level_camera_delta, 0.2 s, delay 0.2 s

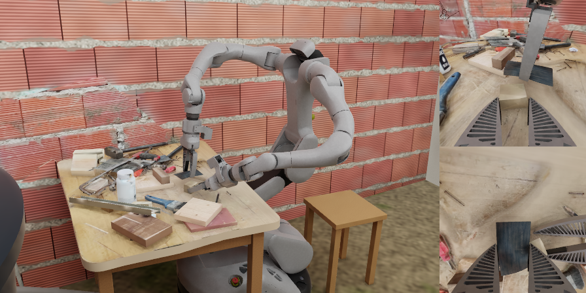R -136 751 1730, -9 99 -10, 49 -5 -87, 60. L -104 794 1660, -66 51 55, 64 -1 77, 56. Camera 816, 0 34 94, 100 0 0

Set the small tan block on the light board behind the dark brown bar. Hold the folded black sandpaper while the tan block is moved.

R506502481499483498494 L500500500500500500488
